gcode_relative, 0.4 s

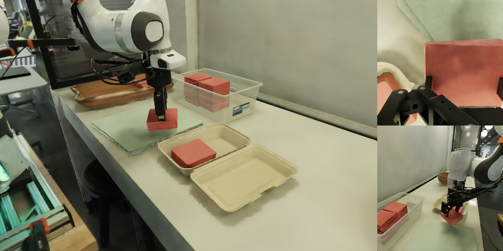R 436 -83 73, 1 -1 -100, 64 77 0, 78. Camera 25 -689 409, 58 68 -45, 75 -66 -5

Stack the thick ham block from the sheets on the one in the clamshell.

G91 G1 X-7.2 Y-58.7 Z2.9 A0.0 B0.0 C11.2 S37.9
